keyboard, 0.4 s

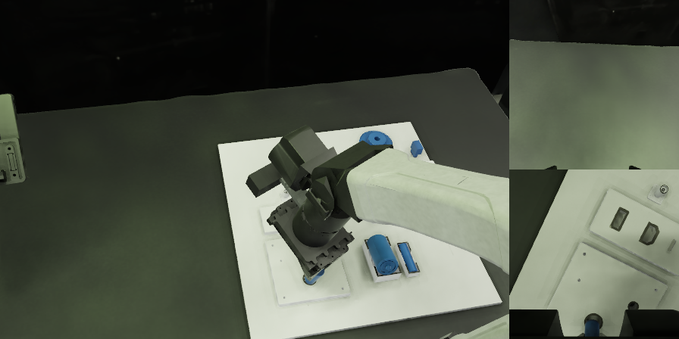R 98 666 342, -16 97 20, 81 2 59, 13. L -323 499 383, -15 72 68, 98 0 21, 73. Camera 714, 1 78 63, 100 -2 0

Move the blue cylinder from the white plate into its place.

R> a1 x13
